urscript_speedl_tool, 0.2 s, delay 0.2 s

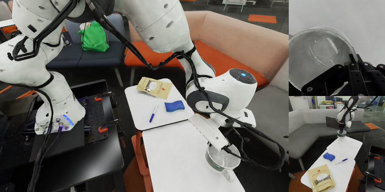R 250 583 313, 0 100 -2, -47 2 88, 6. Camera 699, -4 69 73, 100 5 0

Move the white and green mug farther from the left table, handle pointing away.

speedl(in_tool([0.071, -0.073, 0.014, 0.01, -0.01, -0.28]), a=5)
rq_move(255)
